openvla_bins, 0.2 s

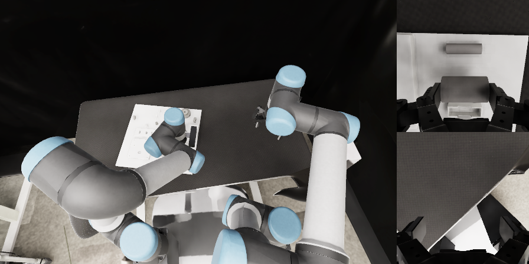R 267 -4 904, 3 53 85, 80 50 -34, 85. L -85 88 1139, 2 51 86, -10 85 -51, 54. Camera 1085, -2 -51 -86

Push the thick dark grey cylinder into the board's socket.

128 128 128 128 128 128 255 128 128 128 128 128 128 43
